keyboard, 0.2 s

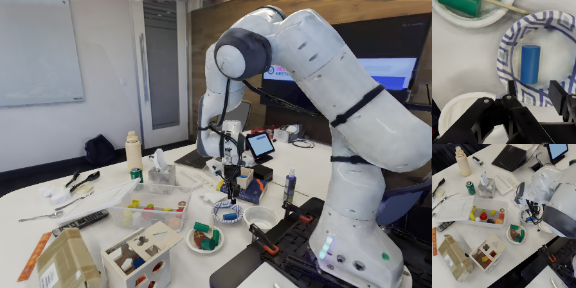R 85 539 809, 3 99 -12, -24 13 96, 42. Camera 650, 1 33 94, 100 -3 0

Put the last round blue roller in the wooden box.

> a2 f21 w2
